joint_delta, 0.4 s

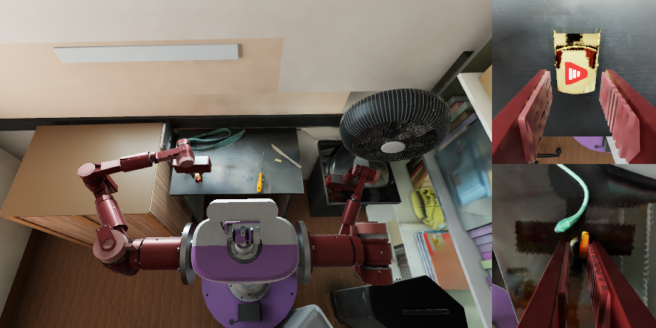R joints 106 -79 -68 -95 6 108 -13, 409 -489 13, 10 -2 -99, -16 -99 1, 10. L joints 10 56 0 -109 -80 87 -76, 431 245 174, 1 0 -100, 0 -100 0, 31. Camera -137 -16 1358, 47 1 -88, -1 -100 -2

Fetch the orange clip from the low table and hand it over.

R505501500488499517501490 L503500503503501498501499
